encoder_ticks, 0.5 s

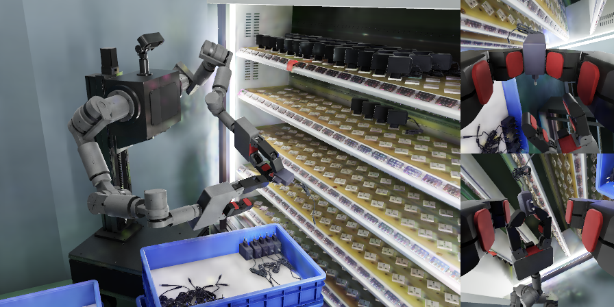R joints 130 -68 90 58 98 -78 -139, 581 -226 392, 42 90 -12, -49 12 -86, 106. L joints -47 115 -150 96 -50 -48 -18, 640 -88 420, 78 -48 -40, 14 -50 86, 10. Camera 986 -1615 1076, -32 88 -34, 94 34 0
3531,1269,3071,2705,3160,1165,465,106,1515,3355,342,3136,1482,1503,1844,10

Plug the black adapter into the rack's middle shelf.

3506,1307,2929,2951,3010,1234,709,106,1550,3360,276,3119,1423,1302,2222,1
